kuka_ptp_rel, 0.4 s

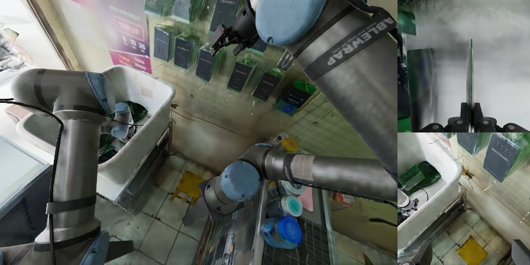R joints -72 -54 -110 -79 84 15, 370 -353 435, 48 3 -88, 2 -100 -2, 88. L joints -103 -158 -89 -25 89 304, 599 29 -292, 0 0 -100, 69 -73 1, 9. Camera -59 -40 663, 49 -36 -80, -37 -91 19

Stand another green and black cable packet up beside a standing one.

L: PTP_REL {A1 -0.04, A2 0.03, A3 0.29, A4 -0.81, A5 0.09, A6 -0.03}
L: GRIP(22.5)
